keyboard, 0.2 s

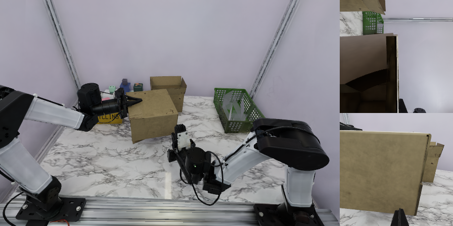R 37 486 436, -37 1 93, 93 -1 37, 0. L -108 405 552, 91 2 41, 1 -100 2, 2. Camera 640, 3 64 77, 100 -5 0

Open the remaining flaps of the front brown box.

R> a5 r1 w16 L> d1 f2 x2
